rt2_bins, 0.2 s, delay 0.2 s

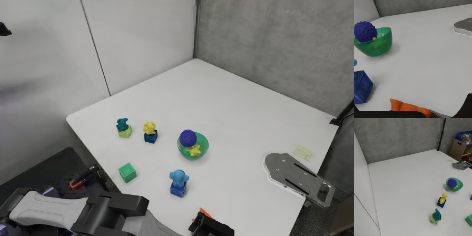R 401 -350 29, 86 42 -30, 37 -91 -19, 53. Camera 168 -418 741, 52 50 -69, 70 -71 1

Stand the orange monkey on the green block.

0 124 128 153 128 128 128 91
